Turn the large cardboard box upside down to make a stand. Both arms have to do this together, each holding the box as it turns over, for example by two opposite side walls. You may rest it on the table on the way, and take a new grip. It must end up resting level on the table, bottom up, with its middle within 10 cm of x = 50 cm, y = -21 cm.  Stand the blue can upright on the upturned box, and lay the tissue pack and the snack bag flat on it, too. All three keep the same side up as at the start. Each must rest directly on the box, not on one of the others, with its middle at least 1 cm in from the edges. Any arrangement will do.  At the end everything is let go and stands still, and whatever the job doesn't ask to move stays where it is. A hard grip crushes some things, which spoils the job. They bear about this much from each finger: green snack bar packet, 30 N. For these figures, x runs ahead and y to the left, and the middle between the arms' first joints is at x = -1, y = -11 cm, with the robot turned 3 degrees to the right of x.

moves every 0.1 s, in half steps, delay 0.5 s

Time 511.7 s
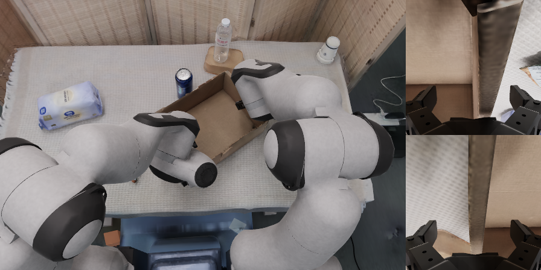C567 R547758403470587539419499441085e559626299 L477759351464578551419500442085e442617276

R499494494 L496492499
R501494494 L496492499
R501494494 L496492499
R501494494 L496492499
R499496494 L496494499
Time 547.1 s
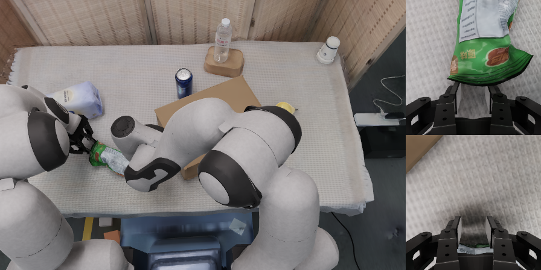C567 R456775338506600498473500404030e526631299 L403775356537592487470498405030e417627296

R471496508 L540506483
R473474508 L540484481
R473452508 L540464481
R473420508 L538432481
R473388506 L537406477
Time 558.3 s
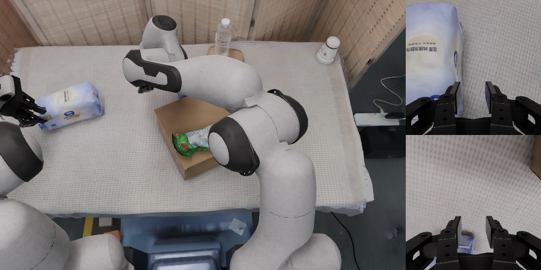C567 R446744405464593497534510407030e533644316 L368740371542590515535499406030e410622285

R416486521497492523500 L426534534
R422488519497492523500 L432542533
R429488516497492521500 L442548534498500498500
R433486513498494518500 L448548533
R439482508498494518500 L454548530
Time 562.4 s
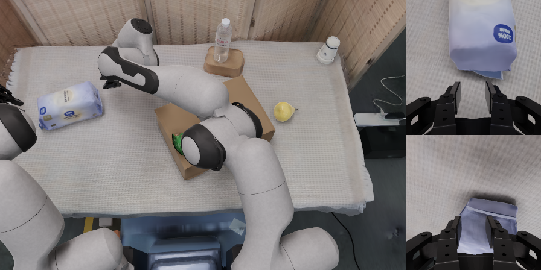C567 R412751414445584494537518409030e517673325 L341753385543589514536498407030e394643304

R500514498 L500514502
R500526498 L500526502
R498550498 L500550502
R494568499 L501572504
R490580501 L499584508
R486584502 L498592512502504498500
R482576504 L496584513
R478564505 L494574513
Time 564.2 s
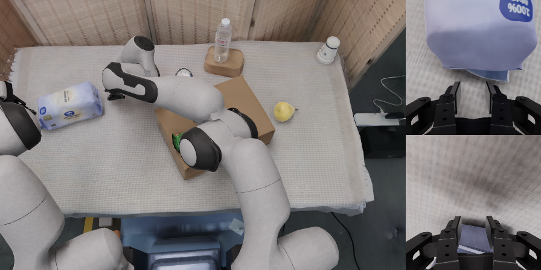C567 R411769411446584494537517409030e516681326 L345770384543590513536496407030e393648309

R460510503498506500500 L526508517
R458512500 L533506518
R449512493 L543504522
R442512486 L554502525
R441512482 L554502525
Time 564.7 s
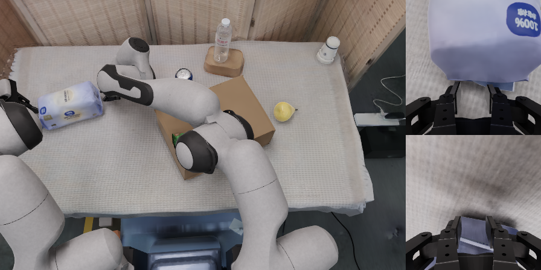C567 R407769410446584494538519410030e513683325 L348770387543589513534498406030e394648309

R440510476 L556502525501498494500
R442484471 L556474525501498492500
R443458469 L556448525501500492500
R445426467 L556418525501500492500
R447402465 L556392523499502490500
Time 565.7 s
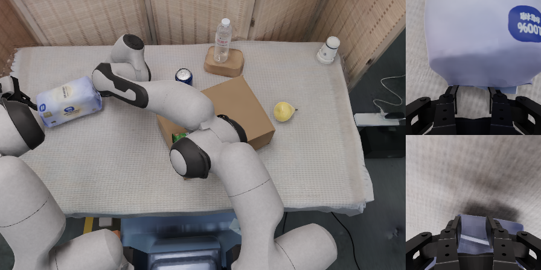C567 R404764413446584498535520408030e510687323 L348767389539591516537500407030e396645308

R457496449492496501500 L562486512494506489500
R457500449492496501500 L562490512494506489500
R455498452492496501500 L560488514494506489500
R455496452492496501500 L559488516496506488500
R453494454492496503500 L559486516496506488500
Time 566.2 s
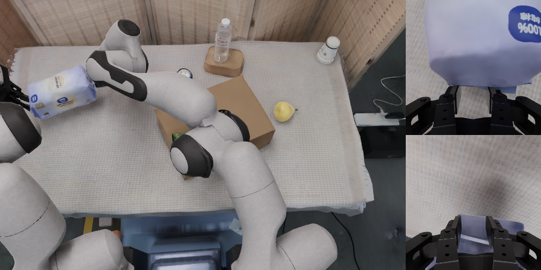C567 R403750415445584499534521409030e510680323 L348753389538591517538502407030e398639303

R453494454492496503500 L559486516496506488500
R453494454492496503500 L559486516496506488500
R459476451492496503500 L563468516496506488500
R465458450492496503500 L566450513496506488500
R488438441492496503500 L591430504496506488500
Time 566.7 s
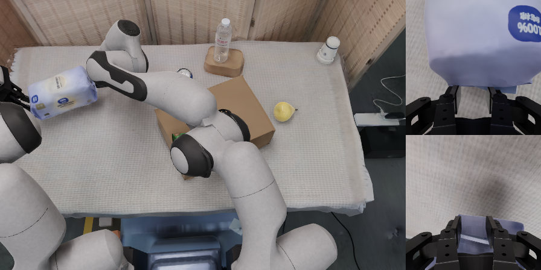C567 R403751414446584498535520408030e511677323 L348753388538591517538501407030e399638302

R511424430492496503500 L612416495496506488500
R532428419492498503500 L633420482494506489500
R544438409490496503500 L646430472494508489500
R550450403492496503500 L651442468495508491500
R524466410493494505500 L624460475497506490500
R521474412495494505500 L620470478497506492500
R521476414495494507500 L620474478497504494500
R527474418495494507500 L626474479497504496500
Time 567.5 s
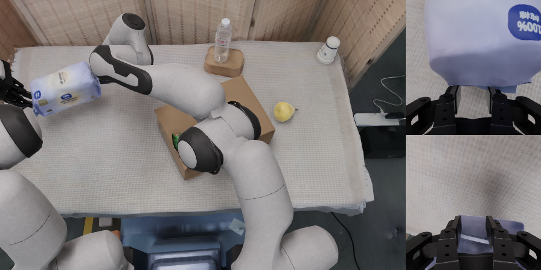C567 R410742413447584499533520408030e517667322 L355744388539591517537501407030e403633298

R512474426495492507500 L611476487497504496500
R517470431495492507500 L618472490499506496500
R519466433495494509500 L620468490499504496500
R527464434497494508500 L628466489499504496500
R510468440497494508500 L610470495
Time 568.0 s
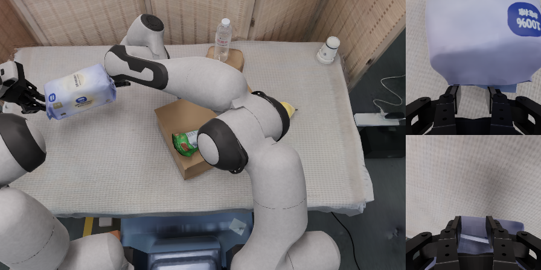C567 R426738407448585499533519407030e528649318 L371739382541590515536499407030e410625290

R514466442497494506500 L617468497499504496500
R517464445497492506500 L619468496
R523462446497492508500 L627466497
R506466451497492508500 L609470502
R510464454497492508500 L613468503
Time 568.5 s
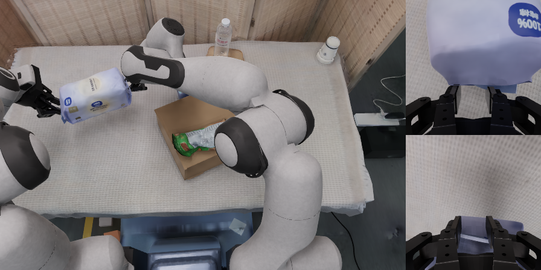C567 R443736401448585499532518407030e537639313 L387737377542590515535499406030e416619281

R512462454497492508500 L616468505
R522460455495492509500 L624466504499504496500
R506464457495492507500 L608468506
R511462460495492507500 L612466507
R511460462495490507500 L614466511
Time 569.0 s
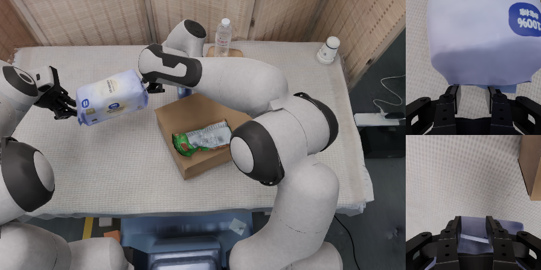C567 R456734399448585499531518407030e543632307 L400734375542590514535499406030e420616275

R522458465495490509500 L623464512
R504460467495490509500 L607468512
R508460469495490509500 L611466515
R510460470495490507500 L613466515501502496500
R521458473495490509500 L623464518
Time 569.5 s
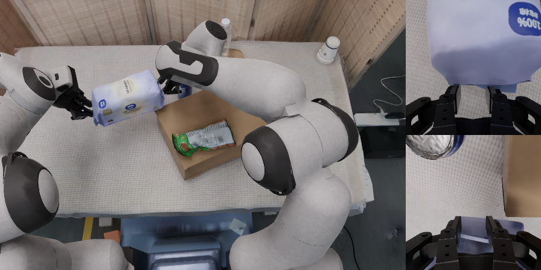C567 R471732397448585500530519406030e549627301 L415732374542590513534498406030e423614269

R504460473495490509500 L607466518
R509460477495490509500 L612464519501502494500
R513460478495490507500 L616464521503502494500
R522460481497490506500 L624462524503500494500
R506462483497490508500 L608464524503500494500
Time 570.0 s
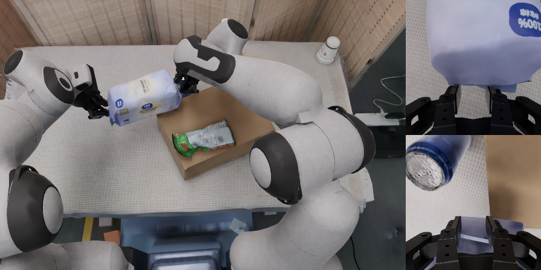C567 R486729396448585500530519406030e552623296 L429729373541590512533498406030e426614265

R510462485495490509500 L614464525503500494500
R513462488495490509500 L617462527501500494500
R521462491495490509500 L625460530501500494500
R505464491495490509500 L609462530503500494500
R508462497495490509500 L612460535503502494500
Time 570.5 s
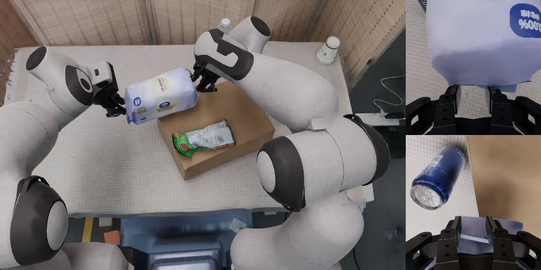C567 R499726397448585501529519406030e554621292 L442727374541590512532498405030e428613263

R510460503495490509500 L614458541503502492500
R521458509495490509500 L625454548501502492500
R505460509497490508500 L611460546501500492500
R510460517497490506500 L616464553501502492500
R515462522495488507500 L617470559501502494500
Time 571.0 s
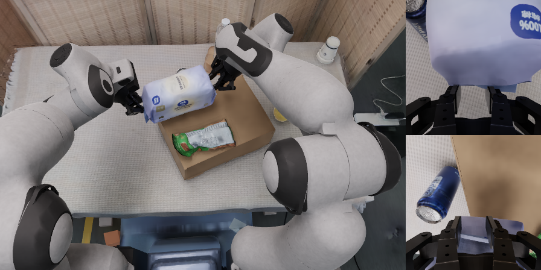C567 R513724397448585501529519406030e557620289 L456725375540591512532498405030e430613262

R524462527495488507500 L626474566501502494500
R509468523495488505500 L611480562499502494500
R514484528495488505500 L616492565
R514500532493486505500 L618504569
R523510537493486505500 L627512574
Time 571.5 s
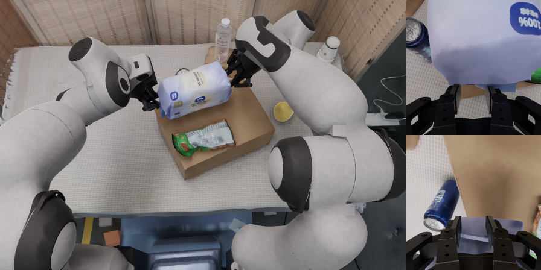C567 R526721399447585502527519406030e559620288 L469720377541590512531499405030e432613263

R506510531491486507500 L610510566
R500530530491486507500 L603530563
R492548527491484507500 L597546560
R487560524493484505500 L593558558
R477546521493486505500 L584546553
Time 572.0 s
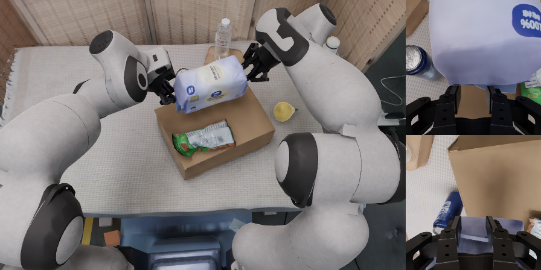C567 R539719403447585504526521406030e562621290 L482718381542590513531499405030e434614268

R468546518495486505500 L575544550
R462540515495486505500 L569536547501502494500
R457536512495486505500 L564532544501502494500
R455534510494486503500 L562526542503502494500
R455524510494488503500 L562516542503502494500
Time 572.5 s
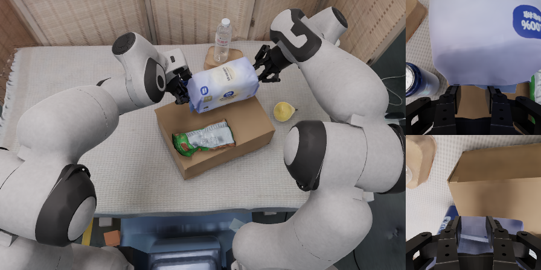C567 R549727407447584503526520405030e567625296 L492726385542590512531498405030e437617277

R453522510494488503500 L560512542503504492500
R451518509494486503500 L558508541503504492500
R450518507494486503500 L558508541503504492500
R450520507494486503500 L558508541505502491500
R451520509494488503500 L558508541505502491500
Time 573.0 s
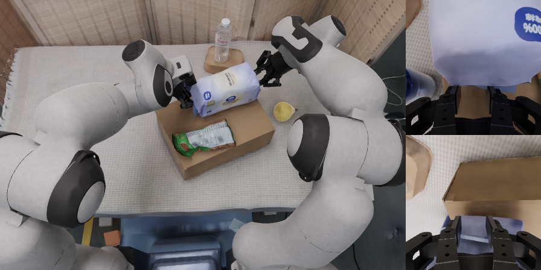C567 R551735408446584503526520405030e570628300 L495736386540591511531497405030e439620284

R451522509494488503500 L558508541505502491500
R450520507494486503500 L558504539503504490500
R448518507494486503500 L557502537503504490500
R448514507494486503500 L557500537503504490500
R448514507494488503500 L557498537503504490500
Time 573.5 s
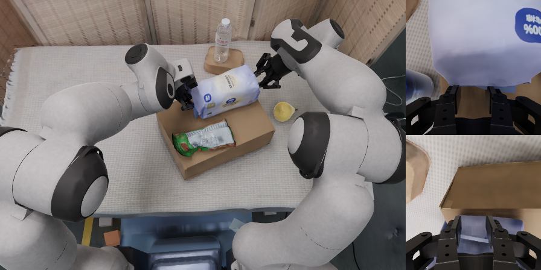C567 R552738408446584503526520405030e571629302 L495739387540591511531498405030e439621286

R448514507494488503500 L557498535503504490500
R448514507494488503500 L557498535503504490500
R448514507494488503500 L557498535503502490500
R448514507494488503500 L557498535503502490500
R465512511494486503500 L540498529503504492540
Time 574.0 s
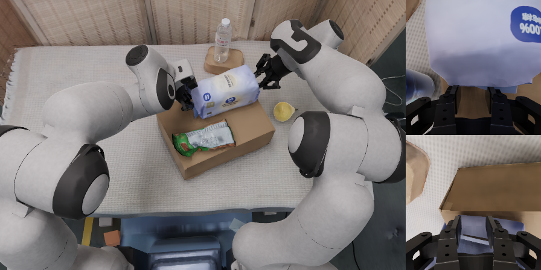C567 R552739409446584503526520405030e571630302 L495740387540591511531498405030e439621287

R482512517494486503500 L524498525503504492540
R505510524494486503500 L500496518503504492540
R526508531494488503500 L479492511503502492540
R541498537494488503500 L460482505501502494528
R554488543496490501500 L445470497501504496516
R544476541498492500500 L455440498500514498500
R527468535498492498500 L473412496500524500500
R510472527498492498500 L488412498500526502500
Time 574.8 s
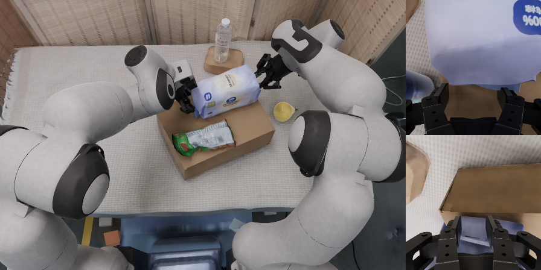C567 R552739409445584502527519406030e572630303 L495740387541590512531498405063e439621287

R501470522497492496500 L492406515501530504500
R499468520497494496500 L492406529499534506500
R500462518497494496500 L490406544499538506500
R500468516497494496500 L487432542499530504500
R500462514497496494500 L486462564499530504500
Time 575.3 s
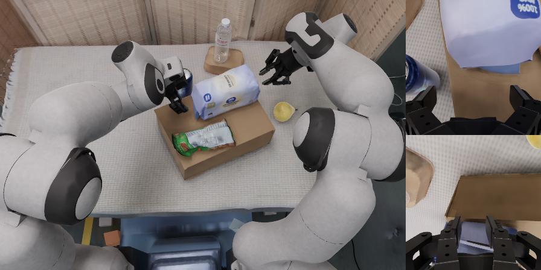C567 R560735412444583500528519406030e574632304 L489733387543590510524500403085e437619283

R502460514495496495500 L487492584497534504500
R502454514495496495500 L490510606497538506500
R502462514495496495500 L491520598495530505500
R506462515495496495500 L494536606494530503500
R508464517495498495500 L494544608494532503500
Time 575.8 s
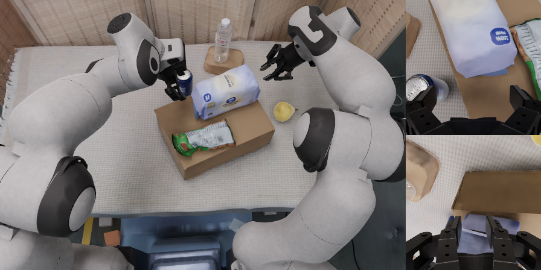C567 R560731413443582500529520407030e574632304 L489718389541591505508502400085e436618280

R508460517493498495500 L495546614496536503500
R510468517493498495500 L493538598496530503500
R513466518495498495500 L496552587496532503500
R515466522495498495500 L498562573496532503500
R515468522495498495500 L498566563496534503500
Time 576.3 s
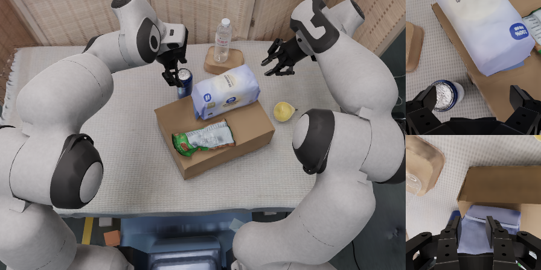C567 R560725414443582500530521407030e573631303 L489717401539592499491502400085e436623291

R513474520493498493500 L499552551496526503500
R513482520493496493500 L499548536496520503500
R513488522493496495500 L497544525496518503500
R511492525495498495500 L494540517496516503500
R512496527495498495500 L492536513498514502500
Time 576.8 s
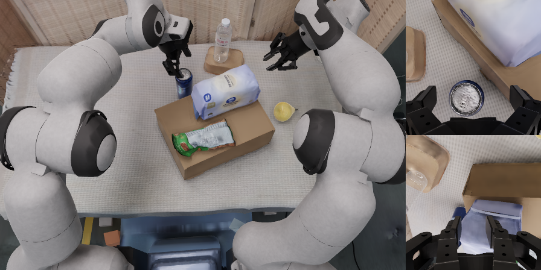C567 R561719416442582501529521407030e574631303 L490726413537592491471502404085e437635306

R511500525493498495500 L490532513498512502500
R509502523493498495500 L488528516498512502500
R509502525493498495500 L488526516498510502500
R509504525493498495500 L490528517498508502500
R509504525493498495500 L490530517
